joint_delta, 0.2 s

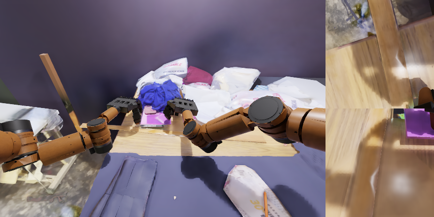R joints -23 93 139 38 11 -66 -31, 776 -59 28, -2 42 -91, -75 59 29, 62, tips -96 -73 150, -112 -135 153, -90 -154 145, -37 -90 43, -19 -109 35. L joints -131 -70 -44 72 -149 43 -83, 768 163 21, -14 -23 -96, 91 36 -22, 101, tips -90 64 157, -140 167 148, -117 189 141, -37 90 43, -18 109 35. Torso joints 611. Base. Camera 92 0 601, 80 0 -60, -1 -100 0

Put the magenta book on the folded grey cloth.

R509494498537504475505499t500500500i500500500m500500501r500500500l500500500 L507505506532495525505499t500500500i500500499m500500500r500500500l500500500 B500500500
